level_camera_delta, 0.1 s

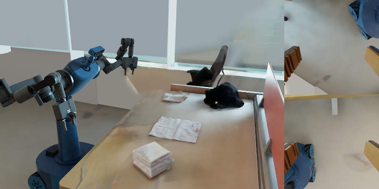R -418 695 1379, 19 98 -8, -38 0 -92, 68. L -118 647 2327, -11 99 6, -85 -6 -53, 68. Base. Camera 844, 0 34 94, 100 0 0

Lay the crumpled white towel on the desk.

R500500500500500500500 L500500500500500500500 B509497497
